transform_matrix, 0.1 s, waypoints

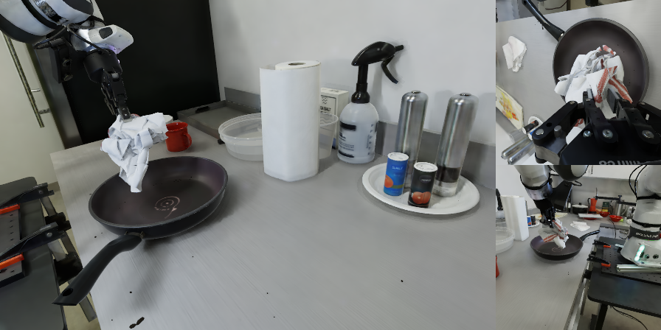R 410 42 199, 0 -56 -83, -3 83 -56, 28. Camera 258 -671 384, 50 74 -44, 80 -59 -8
matrix: -1.000 -0.025 -0.004 0.410 -0.019 0.828 -0.560 0.042 0.017 -0.560 -0.829 0.199; gripper: 0.028

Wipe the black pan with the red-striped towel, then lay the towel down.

matrix: -0.999 -0.029 0.017 0.396 -0.033 0.838 -0.544 -0.041 0.002 -0.544 -0.839 0.205; gripper: 0.001
